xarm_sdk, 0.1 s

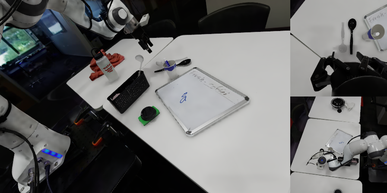R 759 98 139, 19 -25 -95, -82 -58 -1, 88. Camera 172 -594 508, 37 70 -61, 62 -68 -39
arm.set_servo_cartesian([758.9, 97.9, 139.4, -179.3, -18.4, -55.0])
arm.set_gripper_position(849)

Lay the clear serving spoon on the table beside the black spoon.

arm.set_servo_cartesian([757.7, 95.3, 140.1, -180.2, -18.7, -55.1])
arm.set_gripper_position(850)
